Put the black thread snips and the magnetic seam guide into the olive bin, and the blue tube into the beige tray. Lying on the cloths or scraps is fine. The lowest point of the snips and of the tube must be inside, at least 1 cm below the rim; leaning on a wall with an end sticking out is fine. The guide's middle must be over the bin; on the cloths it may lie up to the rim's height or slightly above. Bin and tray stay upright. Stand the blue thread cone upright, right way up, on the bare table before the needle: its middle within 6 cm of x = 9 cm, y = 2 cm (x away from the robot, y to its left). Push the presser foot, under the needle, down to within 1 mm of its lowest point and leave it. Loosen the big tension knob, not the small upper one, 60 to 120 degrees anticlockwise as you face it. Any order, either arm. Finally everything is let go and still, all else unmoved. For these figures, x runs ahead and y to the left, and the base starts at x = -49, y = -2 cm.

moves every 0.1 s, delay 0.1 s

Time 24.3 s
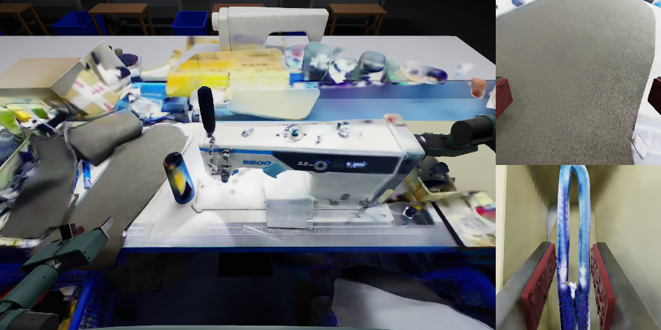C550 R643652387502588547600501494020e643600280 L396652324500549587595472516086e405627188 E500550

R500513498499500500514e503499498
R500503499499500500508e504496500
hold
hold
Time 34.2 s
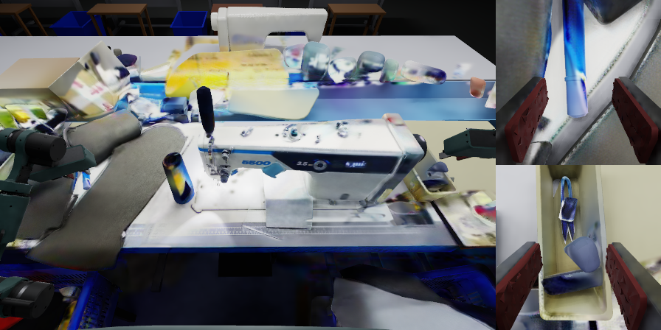C550 R645626363503589546600501492038e660594266 L365653367482591538591500543040e380622274 E500550

L494522508500497500500
L495518505
L498513503
L499511502
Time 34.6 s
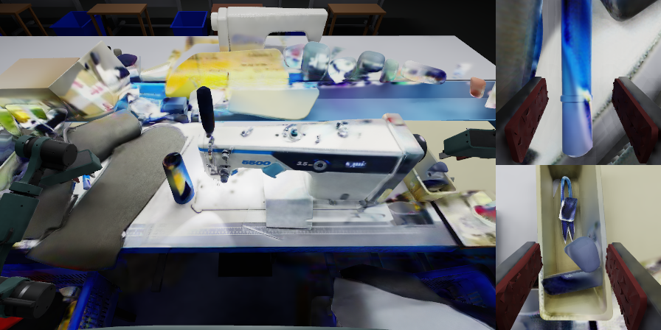C550 R645626363503589546600501492038e660594266 L363661370481591538589500545040e380623274 E500550

L499511501
L499507500500500500461
L499501500500500500461
L500501498500500500476
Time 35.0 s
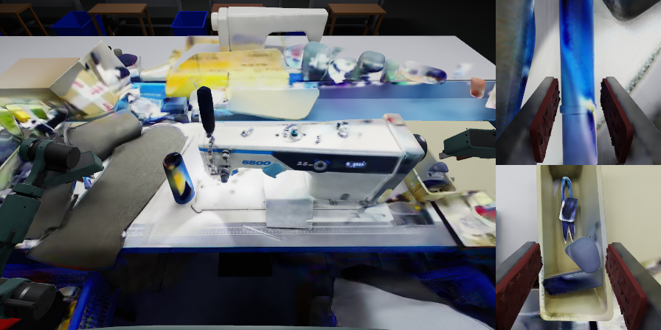C550 R645626363503589546600501492038e660594266 L363663371480590538589500545022e381623274 E500550

L501498498500500500480
L500500499500500500480
L499500500500500500480
L503493493
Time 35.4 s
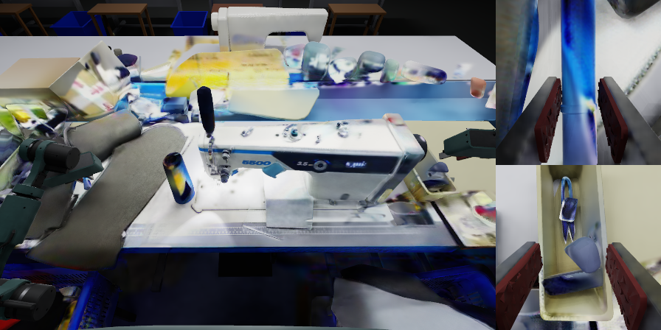C550 R645626363503589546600501492038e660594266 L363663370480590538589501545022e381623273 E500550

L506486487
L505475489
L504467493
L502469497
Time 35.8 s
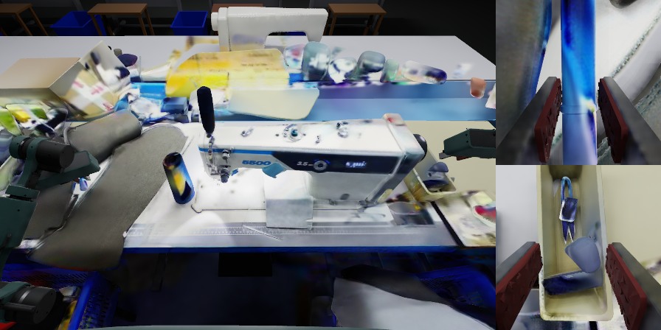C550 R645626363503589546600501492038e660594266 L365656365480591537589501545022e381624273 E500550

L501478498
L500488499
L500497500
hold
